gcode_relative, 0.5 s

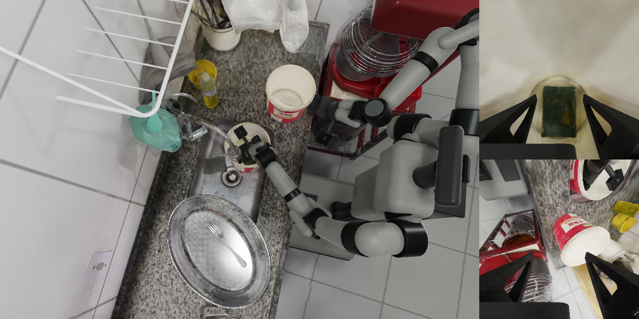R 236 -209 229, 29 -25 -92, 94 -10 32, 89. L 481 -123 -64, 37 -37 -85, -69 -72 1, 81. Camera 401 246 1197, 7 -24 -97, -97 -22 -1

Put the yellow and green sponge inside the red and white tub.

T1 G91 G1 X0.0 Y0.0 Z0.0 A0.0 B0.0 C0.0 S90.0
T2 G91 G1 X0.0 Y-4.1 Z52.4 A-1.5 B-2.0 C-0.8 S82.1
